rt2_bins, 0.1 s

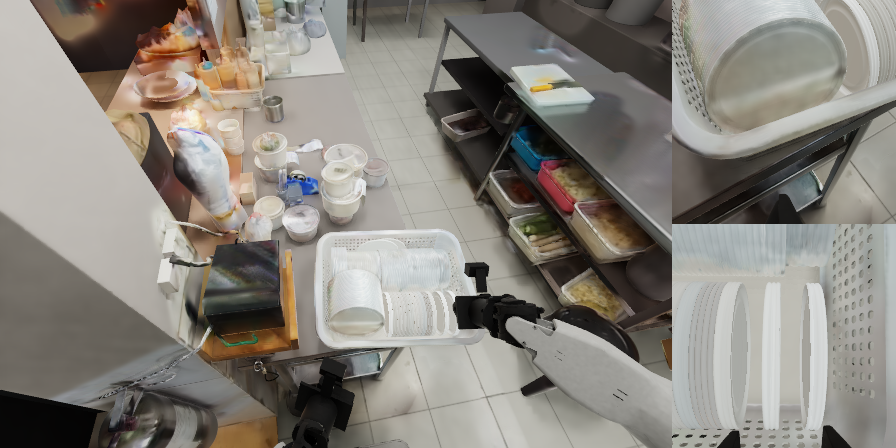R 400 -293 206, 49 -4 -87, -11 -99 -1, 32. L 306 25 204, 72 -41 -56, -50 -87 0, 0. Base. Head -8 53. Camera 166 49 896, 61 -9 -79, -15 -99 0

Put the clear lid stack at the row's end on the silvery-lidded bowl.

0 124 126 116 127 129 128 189 128 128 128 128 128 128 255 128 128 128 128 128
